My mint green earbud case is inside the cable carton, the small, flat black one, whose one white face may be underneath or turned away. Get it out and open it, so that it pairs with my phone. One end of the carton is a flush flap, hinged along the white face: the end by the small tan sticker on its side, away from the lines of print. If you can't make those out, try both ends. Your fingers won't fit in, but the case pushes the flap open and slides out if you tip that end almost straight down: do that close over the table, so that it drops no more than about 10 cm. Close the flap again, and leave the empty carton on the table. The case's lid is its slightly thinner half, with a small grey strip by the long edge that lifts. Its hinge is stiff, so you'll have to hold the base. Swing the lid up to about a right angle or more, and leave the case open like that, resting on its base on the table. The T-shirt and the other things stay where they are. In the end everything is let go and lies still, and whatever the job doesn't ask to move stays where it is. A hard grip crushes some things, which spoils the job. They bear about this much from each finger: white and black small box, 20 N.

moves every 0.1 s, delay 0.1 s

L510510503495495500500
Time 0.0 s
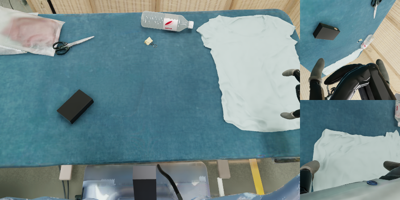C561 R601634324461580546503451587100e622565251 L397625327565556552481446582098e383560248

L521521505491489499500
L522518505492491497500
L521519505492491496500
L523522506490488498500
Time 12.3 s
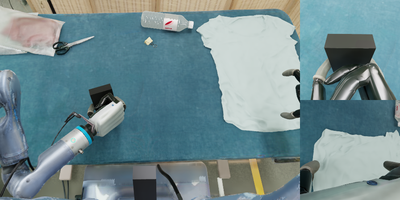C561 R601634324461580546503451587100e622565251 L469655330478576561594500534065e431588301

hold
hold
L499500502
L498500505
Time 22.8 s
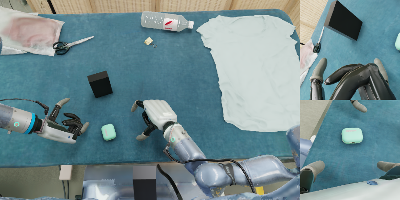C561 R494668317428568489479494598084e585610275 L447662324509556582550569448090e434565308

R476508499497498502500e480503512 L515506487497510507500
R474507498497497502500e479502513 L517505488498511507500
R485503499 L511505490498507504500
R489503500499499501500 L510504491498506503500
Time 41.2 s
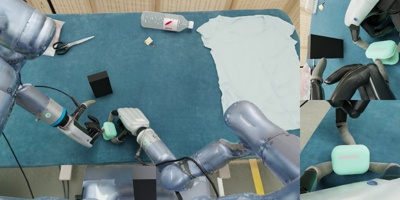C561 R473680315424562481475499597052e558608288 L463664322516562577522573436092e458556309

L505497502
L505495502
L505495501
L505494502
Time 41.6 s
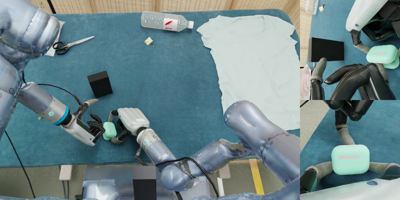C561 R473680315424562481475499597052e558608288 L465663323516562577522573436092e460555308

L506494502
L506494502
L507494502
L508494503
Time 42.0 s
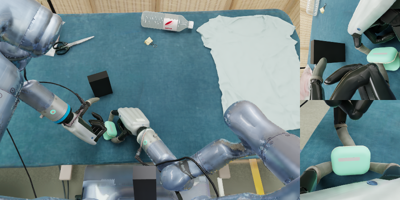C561 R473680316424562481475498597052e558608288 L466661323515562577522573436092e461554308

L507495503
L508495503
L509495503
L509495503
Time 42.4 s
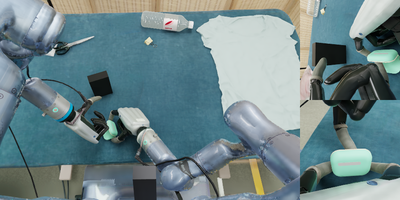C561 R474680316424562481475498597052e558608288 L468660324515563576521573436092e463553307

L509496503
L510497503
L509498503
L506498502
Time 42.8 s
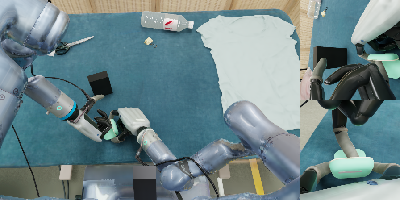C561 R474680316424562481475499597052e558608288 L471660324515563576521573436092e464552307

L504499501
L504499501
L503499501
L503499501
L503499501
L502499501
hold
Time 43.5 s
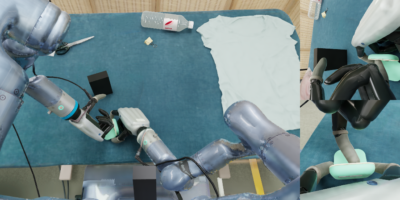C561 R474680316424562481475499597052e558608288 L472659325516562577522573436092e465552307

hold
hold
hold
R499500500500500500528 L488498496
R500500500500500500528 L477497493
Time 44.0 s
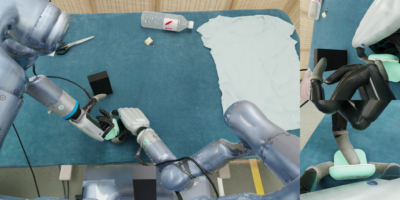C561 R473680316424562481475499597053e558608288 L472659325517562577522574436092e463551307

R500500500500500500529 L466493490
R500500500500500500513 L465488489
R500500500500500500507 L476491493
L477490494
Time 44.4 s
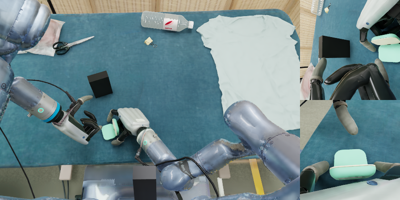C561 R473680315424562481474499597073e558608288 L460655321516562577522573436093e456550308

R501500500 L472486491
L476490493
R508498503 L489496496
R515497505e508492508 L497499498
